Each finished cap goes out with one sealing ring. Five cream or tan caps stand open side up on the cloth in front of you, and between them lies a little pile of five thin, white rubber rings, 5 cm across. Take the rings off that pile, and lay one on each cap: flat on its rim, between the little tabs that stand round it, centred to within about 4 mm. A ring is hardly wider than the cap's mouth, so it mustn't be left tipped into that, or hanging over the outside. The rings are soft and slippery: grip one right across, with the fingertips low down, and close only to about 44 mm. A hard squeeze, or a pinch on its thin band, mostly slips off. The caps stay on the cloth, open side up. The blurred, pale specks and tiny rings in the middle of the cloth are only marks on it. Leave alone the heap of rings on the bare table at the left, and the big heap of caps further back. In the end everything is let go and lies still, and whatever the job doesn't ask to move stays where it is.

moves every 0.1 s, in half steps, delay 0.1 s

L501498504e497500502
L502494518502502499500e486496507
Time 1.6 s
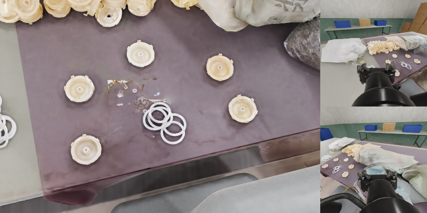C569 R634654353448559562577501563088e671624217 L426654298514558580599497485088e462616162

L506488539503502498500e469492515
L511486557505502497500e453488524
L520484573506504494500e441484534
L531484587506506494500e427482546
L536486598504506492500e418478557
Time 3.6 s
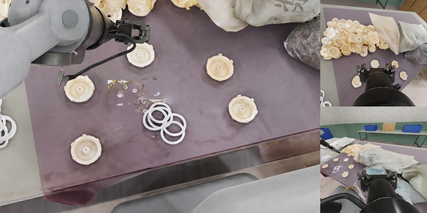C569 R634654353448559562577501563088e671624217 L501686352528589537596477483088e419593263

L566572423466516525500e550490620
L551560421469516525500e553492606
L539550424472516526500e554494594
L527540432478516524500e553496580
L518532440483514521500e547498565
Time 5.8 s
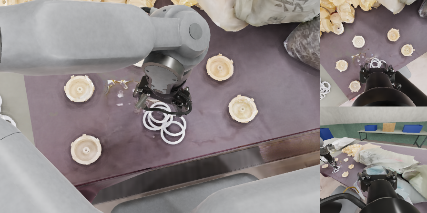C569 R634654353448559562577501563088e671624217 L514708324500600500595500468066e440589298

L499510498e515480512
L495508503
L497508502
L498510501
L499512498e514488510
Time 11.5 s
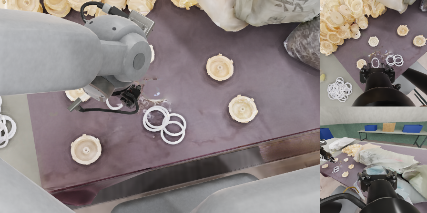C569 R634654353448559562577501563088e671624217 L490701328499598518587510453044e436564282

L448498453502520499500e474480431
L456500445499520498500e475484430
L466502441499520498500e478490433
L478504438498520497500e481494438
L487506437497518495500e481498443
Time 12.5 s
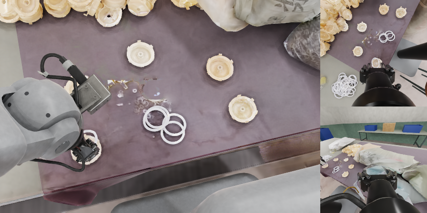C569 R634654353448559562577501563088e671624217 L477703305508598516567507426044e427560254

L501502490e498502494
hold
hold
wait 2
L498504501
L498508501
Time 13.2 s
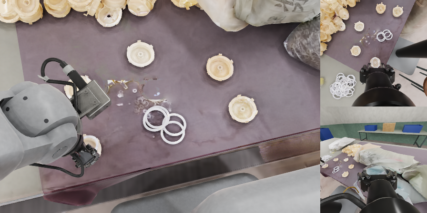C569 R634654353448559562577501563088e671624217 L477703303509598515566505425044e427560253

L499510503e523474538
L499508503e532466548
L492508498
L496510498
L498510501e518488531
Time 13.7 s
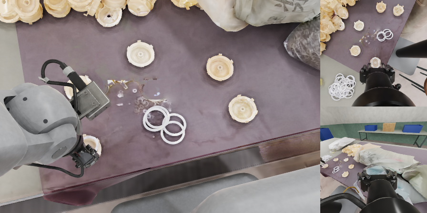C569 R634654353448559562577501563088e671624217 L477705303509598515566505425044e430556259

L501506502e519486528
L496504498
hold
hold
hold
L498500501501498502516
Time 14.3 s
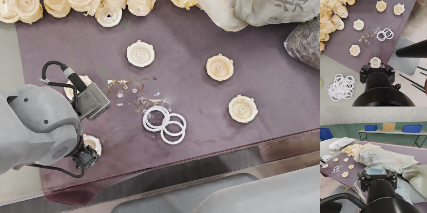C569 R634654353448559562577501563088e671624217 L477706303509598515566505425044e432555263

L500500500500498500516
L502500496500500500512
hold
hold
hold
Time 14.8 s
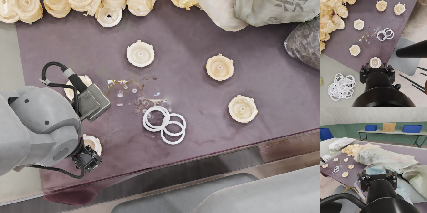C569 R634654353448559562577501563088e671624217 L477706303509598515566505425059e432555263

hold
L500492500
L500486500
L500478500
L500474500e526462495
L500482500e524470503
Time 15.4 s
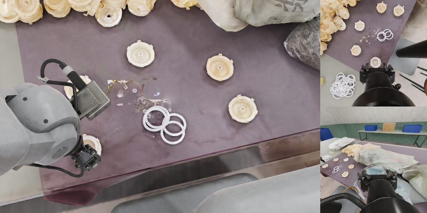C569 R634654353448559562577501563088e671624217 L477702303509598515567506426059e433552261

L497494499
hold
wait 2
L504500507500508500500e508496512
L515496531499532506500e526488543
L534496559499562513500e552484583
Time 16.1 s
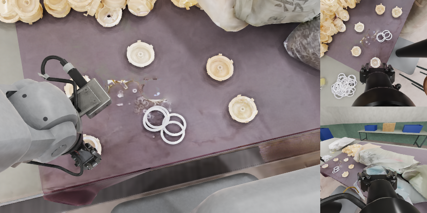C569 R634654353448559562577501563088e671624217 L478701304509599514562506422059e438549265

L562498576498586516500e577488617
L594508570494598516500e595500634
L621516559491600515500e605516634
L630520541491592511500e602528619
L620520526493574507500e587532591
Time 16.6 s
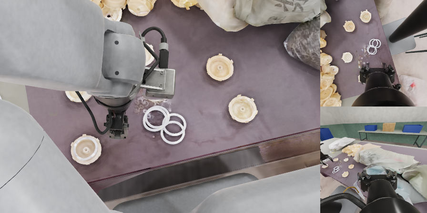C569 R634654353448559562577501563088e671624217 L497703318503600503488503401059e457548291

L583514513496546505500e556524556
L539506508498520501500e525512524
L511500505
L501500504
hold
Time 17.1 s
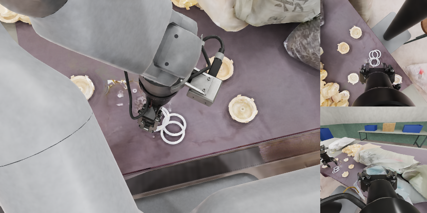C569 R634654353448559562577501563088e671624217 L511705320501600500460500408059e468552302

hold
L501510504
L502518506
L501516504e479528509
L499514503e473528506
L503514501
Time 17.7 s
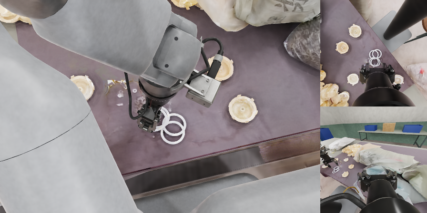C569 R634654353448559562577501563088e671624217 L511708321500600500460500408059e467555304

L503510501
L502506503
L501502504501498502486
L499502503501500502486e488510500
L502500503502500499489e487508499
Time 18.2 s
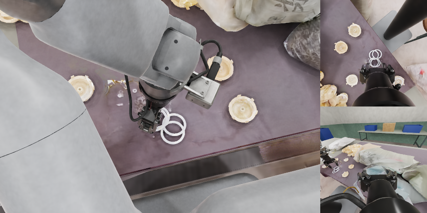C569 R634654353448559562577501563088e671624217 L511710321500600500460499408052e465558305

hold
hold
hold
hold
L499490498
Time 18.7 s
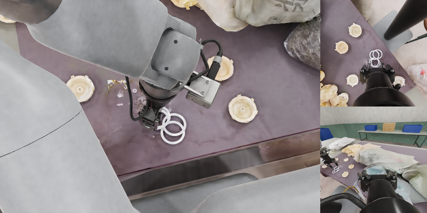C569 R634654353448559562577501563088e671624217 L511710321500600500461500408046e464558304

L500480500
L501472502
L503470501
L503468501
L503470501
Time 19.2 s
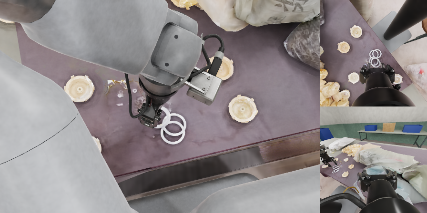C569 R634654353448559562577501563088e671624217 L511704321500600500461500408046e463555301

L503484501
L503494501e491502497
hold
hold
hold
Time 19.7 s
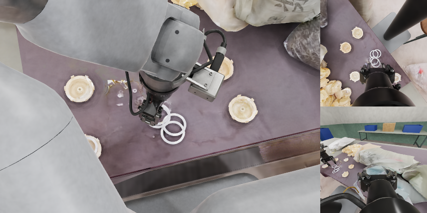C569 R634654353448559562577501563088e671624217 L511702321500600500461500408046e462554300

hold
L499502517e499508506
L496504563502502503500e497526517
L489506618505504508500e493546529
L480506655508500509500e490562535
L469506657507494510500e491566534
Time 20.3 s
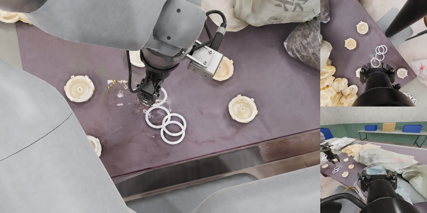C569 R634654353448559562577501563088e671624217 L508703339495600502458500409046e461560303

L463504632507492510500e493560529
L473502587504494507500e496542519
L489500538e498518508
L500500512
hold
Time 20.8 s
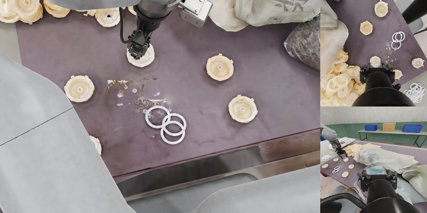C569 R634654353448559562577501563088e671624217 L502703357490599504462500408046e460569308

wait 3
L500504500
L500508500
L498510501
L497510502
L497510502
L498510501
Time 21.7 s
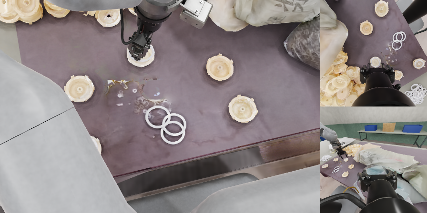C569 R634654353448559562577501563088e671624217 L503705357490599504462500408046e460570308

L498510501
L498506501
L496504501
L497502502
hold
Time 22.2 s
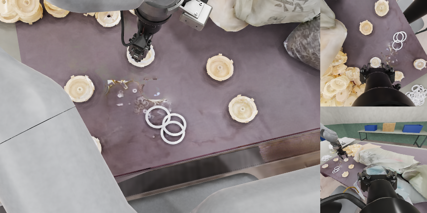C569 R634654353448559562577501563088e671624217 L503706357490599504462500408046e460571309

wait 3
L496502501
L498500501500500500514
L498500501500500500514
L500500500500500500510
hold
hold
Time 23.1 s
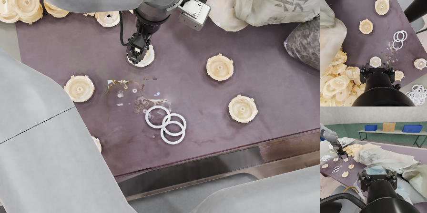C569 R634654353448559562577501563088e671624217 L502706357490599504462500408058e460571309

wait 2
L500492500
L500486500
L500476500
L502472499
L503480501
L502492499
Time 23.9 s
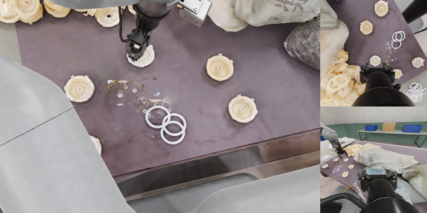C569 R634654353448559562577501563088e671624217 L502702358489599505462500408058e460569308

L502498496
hold
hold
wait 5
L507502493502508499500e506492498
L523504470503532501500e521468496
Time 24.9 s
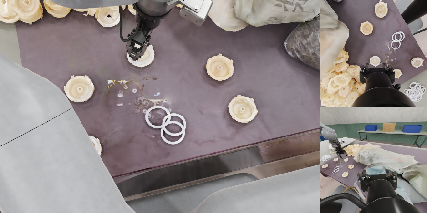C569 R634654353448559562577501563088e671624217 L503702357490599505460501408058e461566307

L539510429502560499500e542442494
L547514378495574496500e555424485
L531514340487570494500e559422480
L516510339481556493500e555432478
L500504383485532495500e537456483
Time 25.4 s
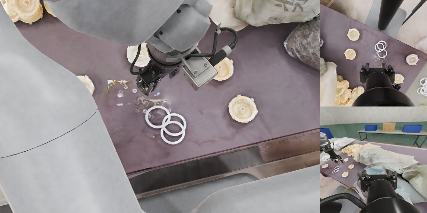C569 R634654353448559562577501563088e671624217 L513704329500600503418501443058e470554304

L494500447493512500500e516480492
L496500486
hold
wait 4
L498512501
L498524501
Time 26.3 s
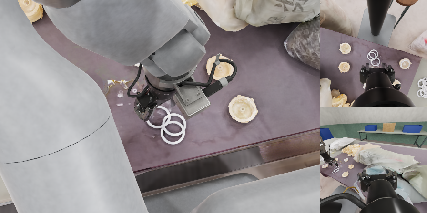C569 R634654353448559562577501563088e671624217 L512705322500600500415500447058e473550303

L501524502e458542513
L501520502e443548509
L507520500
L506514501
L502508503e467528500
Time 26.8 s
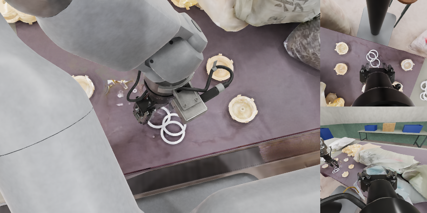C569 R634654353448559562577501563088e671624217 L512710322499600499415499447058e467558305

L501506504e460532498
L506504501501498497487
L506502501501500497487
L504500502500500500490
hold
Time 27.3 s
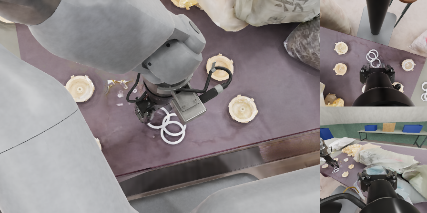C569 R634654353448559562577501563088e671624217 L512711322500600500415499448047e462562305

hold
hold
hold
L500490500
L500480500
L500470500e474492479
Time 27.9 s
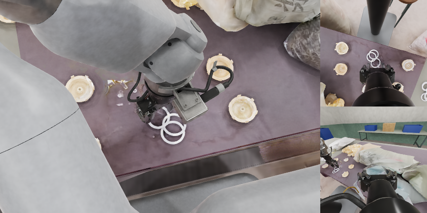C569 R634654353448559562577501563088e671624217 L512710323500600500415499447047e462561305

L500468500e470494477
L503468501
L503468501
L502476499
L500488500
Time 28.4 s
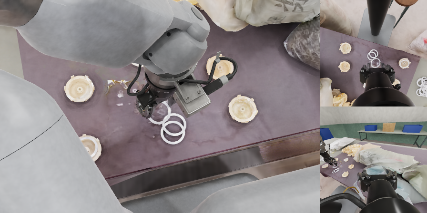C569 R634654353448559562577501563088e671624217 L512702323500600500415500447047e458559301

L501496497e489504495
Le491506497
hold
hold
hold
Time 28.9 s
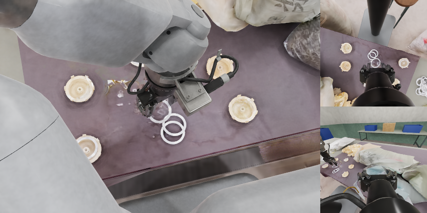C569 R634654353448559562577501563088e671624217 L512702323500600499415499447047e454558297

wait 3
L454502532506498501500e478496481
L344506583514496503500e438490438
L242508596517494508500e410488404
L256508555509490511500e424492414
L376506512502492506500e465498458
L471502503
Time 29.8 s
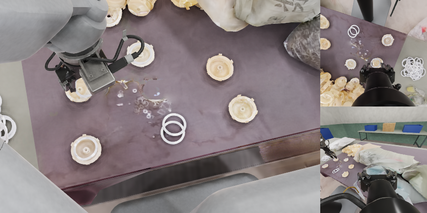C569 R634654353448559562577501563088e671624217 L473703336495600508416500446047e443557285

hold
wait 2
L500504500
L500508500
L499510498
L497512499
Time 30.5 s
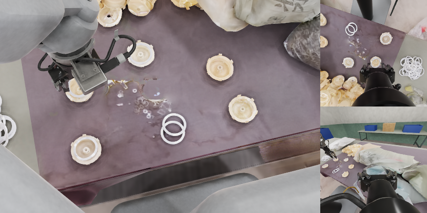C569 R634654353448559562577501563088e671624217 L472704336495600508416500446047e442557285

L497510499
L497510499
L498510501
L498508501
L498504501
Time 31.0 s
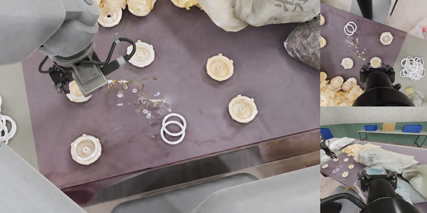C569 R634654353448559562577501563088e671624217 L471706336495600508416500446047e442559286

hold
hold
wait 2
L500500500500500500513
L500500500500500500513
L499500498500500500510
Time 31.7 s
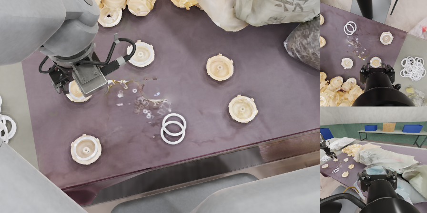C569 R634654353448559562577501563088e671624217 L471706336495600508416500446057e442559286

hold
hold
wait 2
L500492500
L500486500
L500478500
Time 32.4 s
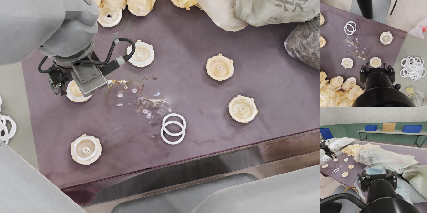C569 R634654353448559562577501563088e671624217 L471705337495600508416500446059e442558285

L501474497
L502482499
L502494499
hold
hold
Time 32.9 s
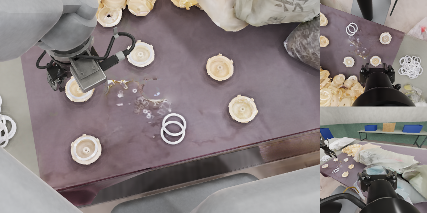C569 R634654353448559562577501563088e671624217 L471702337495600508416500446059e444556285

L530502495497510499500e512500514
L606506483494536502500e540502550
L692512457488568500500e575510589
L742518420486584497500e598520605
L722518397487580494500e598528594
L652512412488556493500e568524560
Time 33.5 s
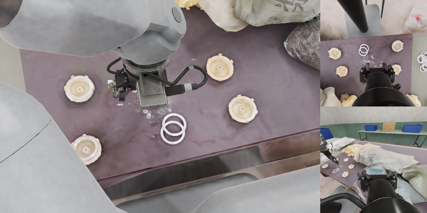C569 R634654353448559562577501563088e671624217 L513704324498600502400498495059e457558299

L567504456495524496500e529512526
L515502490
hold
hold
hold
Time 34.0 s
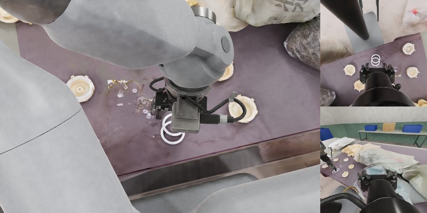C569 R634654353448559562577501563088e671624217 L521705319500600500400500505059e463561306

L499512498
L499522498
L501518497e482536509
L501516502e476540507
L504516502
L503514501
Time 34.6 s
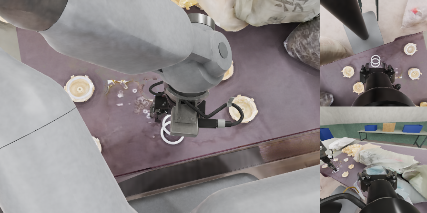C569 R634654353448559562577501563088e671624217 L521709318500600500400500506059e460567307

L501508502
L499504503500500500485e484520501
L499502503500500500485e484520498
L503500501499500498489
L502500503
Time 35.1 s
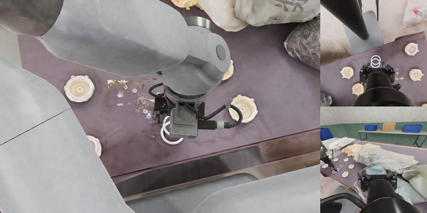C569 R634654353448559562577501563088e671624217 L521710318500600500400500506045e459570307

L501500504
hold
hold
L500490500
L500478500
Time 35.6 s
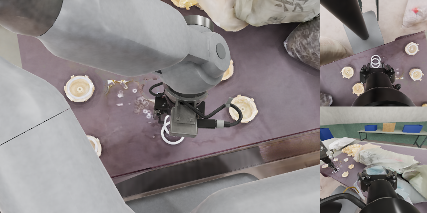C569 R634654353448559562577501563088e671624217 L521710319500600500400500506045e458570307

L500470500
L500470500e483494485
L500468500e480496484
L503468498
L503478498
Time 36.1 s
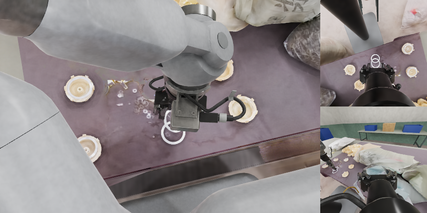C569 R634654353448559562577501563088e671624217 L521704319500600500400500506045e455567304

L500492500
L498498497
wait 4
L514502510504496502500e513504513
L549504537509486503500e541520537
L601506558514478503500e573540564
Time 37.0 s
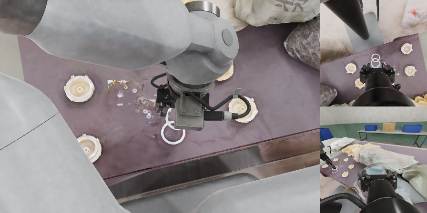C569 R634654353448559562577501563088e671624217 L523702321499600502400499503045e458567305

L641506558514470500500e598558577
L660504529508468497500e607568571
L646500500501470494500e596564554
L602498488499480496500e564544532
L548498493499492498500e529522515
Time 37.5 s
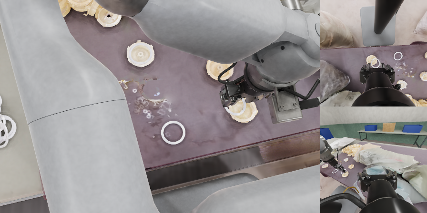C569 R634654353448559562577501563088e671624217 L555702327497600509403499476045e478580320

L513500498
hold
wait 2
L503504501
L502508499
L500510500e482540505
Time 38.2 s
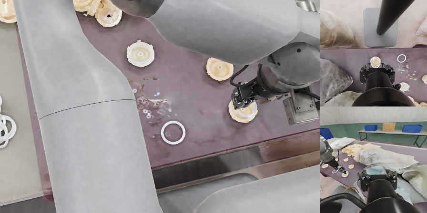C569 R634654353448559562577501563088e671624217 L557703327497600508403499475045e481583321

L500512500e476552504
L502510496
L503508498
L501508502e486534500
L501508502e484540501
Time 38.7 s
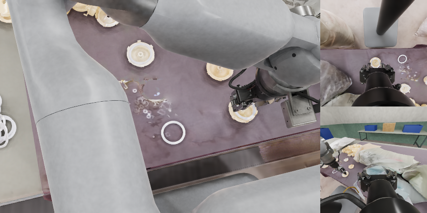C569 R634654353448559562577501563088e671624217 L557705327497600508403499475045e478590322

L503508498
L503506501
L501502502
L501502502e494512499
Le494512499
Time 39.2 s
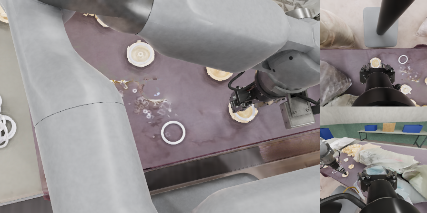C569 R634654353448559562577501563088e671624217 L557706327497600508403499475045e477595322

hold
hold
hold
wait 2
L500500500500500500514
L500500500500500500514
